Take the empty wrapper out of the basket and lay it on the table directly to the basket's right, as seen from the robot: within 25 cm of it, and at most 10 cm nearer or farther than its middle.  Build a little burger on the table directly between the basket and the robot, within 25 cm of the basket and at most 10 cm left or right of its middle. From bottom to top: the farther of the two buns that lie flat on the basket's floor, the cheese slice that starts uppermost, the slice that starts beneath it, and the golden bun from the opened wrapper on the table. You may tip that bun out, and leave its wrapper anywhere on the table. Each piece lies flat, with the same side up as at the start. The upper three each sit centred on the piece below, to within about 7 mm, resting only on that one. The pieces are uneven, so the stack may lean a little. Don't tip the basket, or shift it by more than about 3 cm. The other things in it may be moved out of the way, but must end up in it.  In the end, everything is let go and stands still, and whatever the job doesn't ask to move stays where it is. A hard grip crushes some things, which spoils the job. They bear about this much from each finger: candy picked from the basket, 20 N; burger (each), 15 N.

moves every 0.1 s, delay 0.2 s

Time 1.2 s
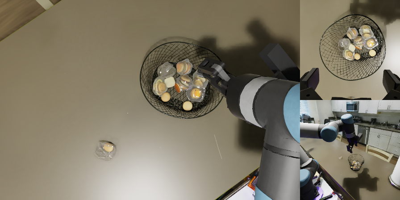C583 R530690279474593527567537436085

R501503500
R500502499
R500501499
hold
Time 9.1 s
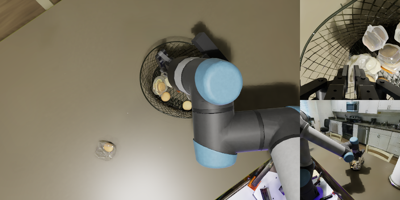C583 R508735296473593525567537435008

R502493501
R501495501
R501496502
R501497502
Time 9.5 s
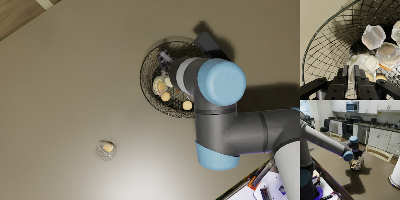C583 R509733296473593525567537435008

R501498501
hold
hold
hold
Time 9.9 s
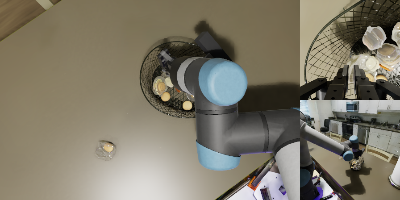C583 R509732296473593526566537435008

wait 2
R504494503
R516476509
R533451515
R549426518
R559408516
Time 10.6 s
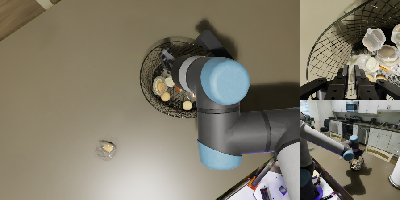C583 R511729297473593526566537435008

R560405510
R550419504
R535443500
R521465499
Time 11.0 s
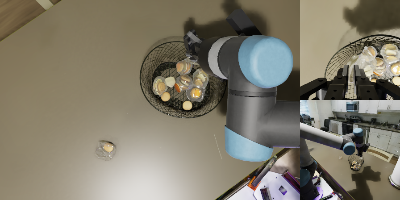C583 R525708301473593526566537435008

R511481499
R505491499
R502496500
R501498500
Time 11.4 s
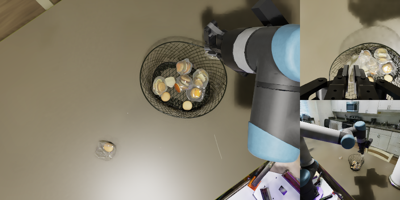C583 R530700301473593526566537435008

hold
hold
hold
R506512507
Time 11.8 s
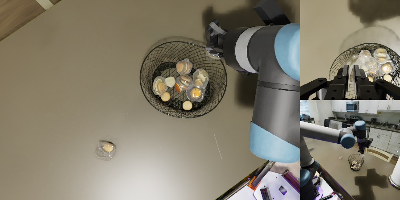C583 R530699301473593526566537435008

R522543524
R544582542
R563618550
R554603541
R557609533
R547591521
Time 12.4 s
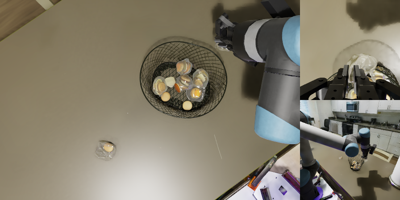C583 R541718311473593526566537435008

R534568513
R522545506
R511527502
R505515500
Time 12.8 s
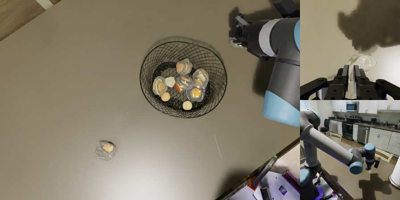C583 R552737316473593527566538435008

R502509499
R500506498
R500505498
R499503498
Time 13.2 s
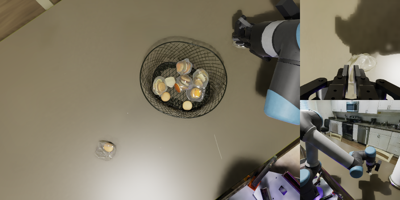C583 R553740317473593526566537435008

R499502499
hold
hold
hold
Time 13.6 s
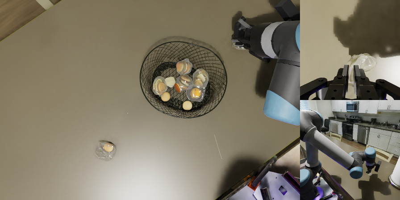C583 R553741316473593526566537435008

hold
R498498502
R497497503
R496496504500500500515
R496496504500500500515
R497497504500500500515
R497498503500500500515
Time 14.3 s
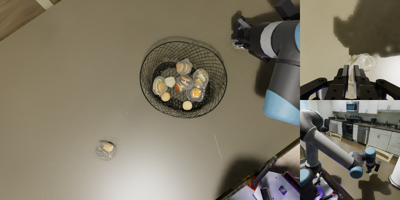C583 R552741317473593526566537435008

R500494501500500500509
R501490499
R503485498
R504482497
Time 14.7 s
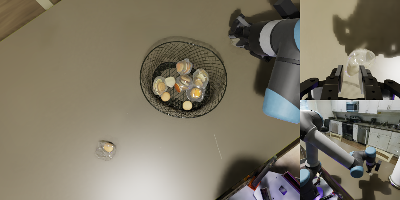C583 R552740317473593526566537435023

R506479497
R506478496
R507478496501500500478
R507477496501500500478
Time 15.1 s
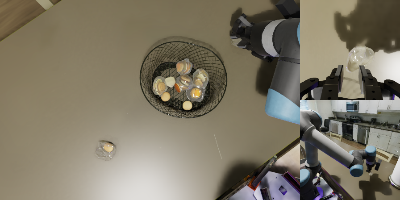C583 R553737316473593525566537435023

R506482497501500500478
R504486499
R503490500501500500488
R502493501
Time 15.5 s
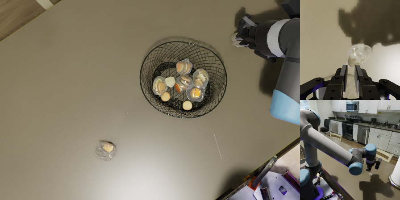C583 R554733315473593525566537435001

R502495501
R502496501
R501496501
R501497501
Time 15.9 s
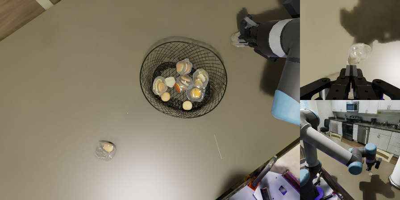C583 R554732315473593526566537435002

R500498501
hold
hold
hold
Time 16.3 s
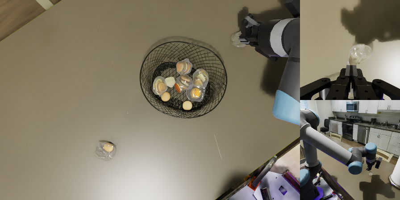C583 R554731315473593526566538435002

hold
R498499499499501500499
R491494498496502500499
R482485496492505501499
R470474492487507501499
R459463487483510501499
R449452479479512501499
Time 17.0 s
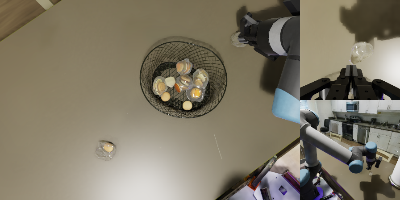C583 R552729315473593523564536432002

R443443471476514499499
R440436463475515498499
R440432456475515496499
R444432452476514494499
